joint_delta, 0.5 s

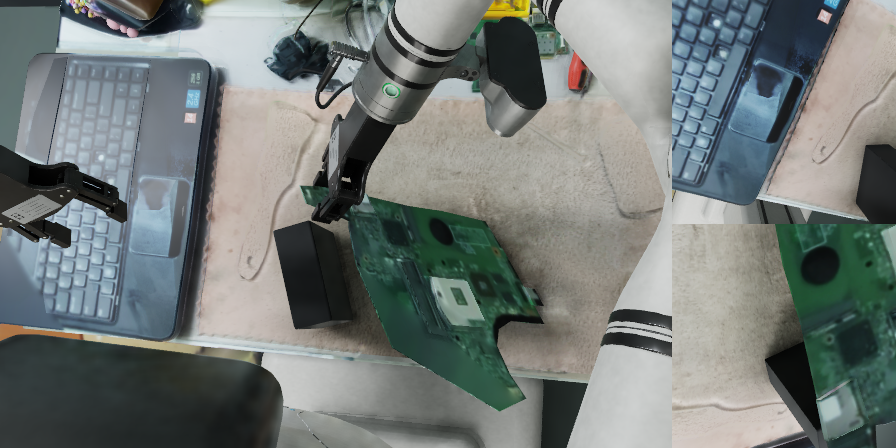R joints 72 85 -139 -51 -51 -87 300, 255 -19 171, -47 48 -74, -88 -16 45, 31. L joints -41 -65 97 100 72 108 -254, 211 189 230, -26 -32 -91, 37 -90 21, 62. Camera 154 -196 861, 10 23 -97, 8 -97 -22

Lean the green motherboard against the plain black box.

R481478504449500605610469 L500500500500500500500501
